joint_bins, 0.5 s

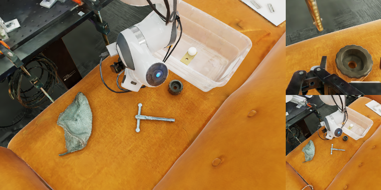R joints 14 83 7 -100 32 140 3, 232 196 32, -68 26 -69, 35 94 0, 87. Camera 626 -137 729, -29 33 -90, 75 66 0

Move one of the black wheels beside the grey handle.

130 128 127 128 130 129 127 255
